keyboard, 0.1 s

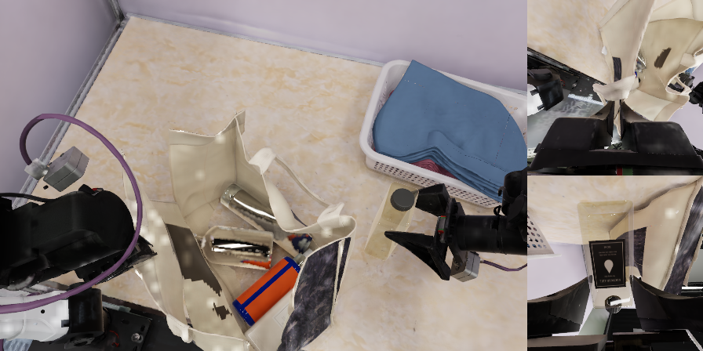R 239 640 240, -75 62 26, -40 -10 -91, 74. L -154 540 156, 26 85 46, 81 -45 37, 8. Camera 801, 1 89 45, 100 -2 0

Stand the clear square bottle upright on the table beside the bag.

R> a1 f10 w1 x41 L> s1 x8
